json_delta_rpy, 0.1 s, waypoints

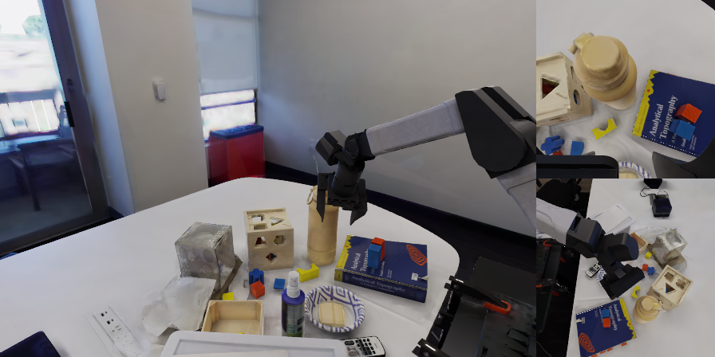R 505 -162 207, 36 -43 -82, -84 -54 -8, 72. Camera 174 512 619, 60 -71 -37, -77 -63 -2

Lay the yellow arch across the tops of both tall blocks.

{"arm": {"position": {"x": 48.4, "y": 18.5, "z": -47.5}, "rotation": {"roll": -11.5, "pitch": -6.2, "yaw": 18.5}, "grip": 0.96}}
